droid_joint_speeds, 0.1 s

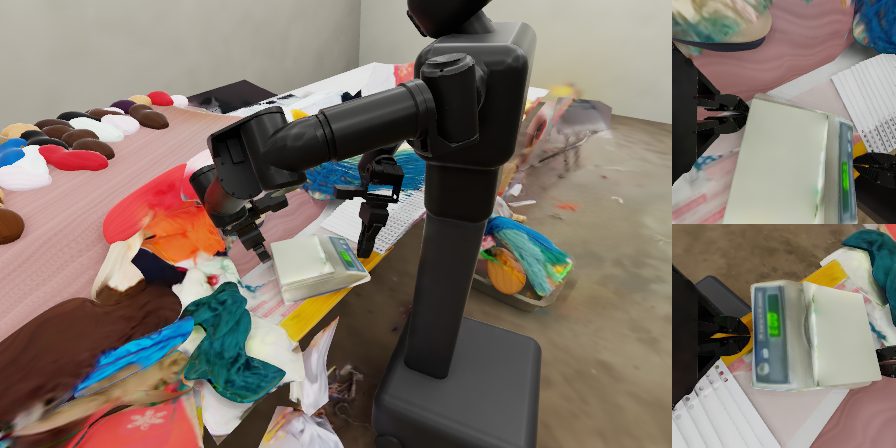R joints 134 -152 -88 -114 -108 37 -59, 195 69 31, 7 34 -94, 65 -73 -21, 0. L joints 98 136 60 -73 10 -20 -44, 433 198 30, -9 -35 -93, -78 61 -15, 0. Camera -113 920 736, 35 -75 -56, -91 -42 0

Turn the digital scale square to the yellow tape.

[0.13, -0.01, -0.02, -0.04, 0.02, -0.21, -0.11, 1.00, 0.02, 0.13, 0.01, 0.15, -0.04, -0.15, -0.02, 1.00]
